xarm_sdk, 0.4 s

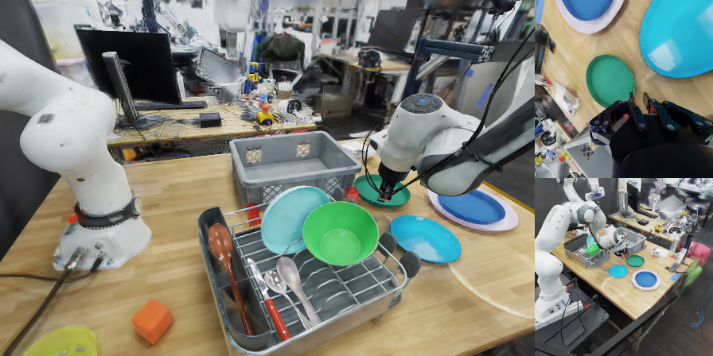R 691 61 72, 29 -24 -93, -71 60 -37, 25. Camera 186 576 545, 80 -23 -56, -27 -96 2
arm.set_servo_cartesian([690.6, 61.4, 72.5, -158.1, 0.1, -130.1])
arm.set_gripper_position(245)

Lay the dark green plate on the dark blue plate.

arm.set_servo_cartesian([694.4, 53.7, 51.2, -158.3, 0.1, -130.2])
arm.set_gripper_position(239)
